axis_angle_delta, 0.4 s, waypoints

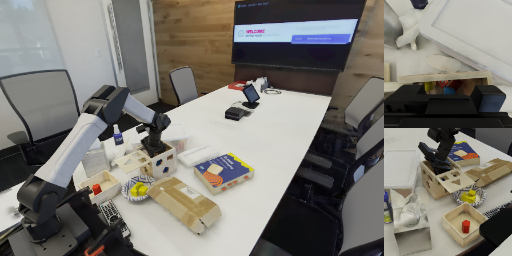R 490 143 77, 15 45 -88, 97 -22 5, 40. Camera -10 -493 640, 70 56 -45, 62 -79 -2

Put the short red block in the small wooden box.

position: 1.2 -2.7 7.0; rotation: -0.96 -0.19 -0.18 17.8
